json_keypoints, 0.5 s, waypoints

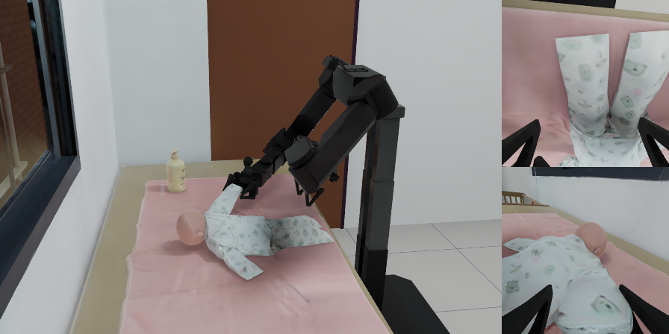R 450 86 114, 61 79 -8, 79 -60 14, 69. L 207 152 113, 21 3 -98, -11 99 1, 99. Camera 583 1779 832, -11 -93 -34, -99 11 0
{"right": {"points": [376.4, -8.5, 123.5, 414.6, 112.6, 107.7, 484.9, 59.2, 119.7]}, "left": {"points": [182.0, 149.1, 230.7, 200.4, 211.8, 113.7, 213.4, 93.1, 113.0]}}

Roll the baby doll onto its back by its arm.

{"right": {"points": [382.7, -12.0, 92.1, 442.3, 93.4, 95.6, 468.7, 73.1, 99.8]}, "left": {"points": [181.0, 148.7, 230.0, 199.4, 211.5, 113.1, 213.5, 93.0, 112.5]}}
